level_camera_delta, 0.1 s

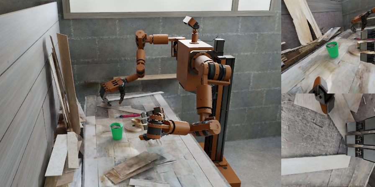R -196 817 2034, 34 93 14, 81 -22 -54, 63, tips -132 -47 136, -161 -115 127, -140 -147 127, -118 -174 117. L 6 741 1406, -93 35 -11, -21 -29 93, 121, tips -132 37 143, -216 178 107, -191 209 105, -161 232 94. Camera 851, 0 34 94, 100 0 0

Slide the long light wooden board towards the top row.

R487501506500502500499t500500500i500500500m500500500r500500500 L500500500500500500500t500500500i500500500m501499501r501500500
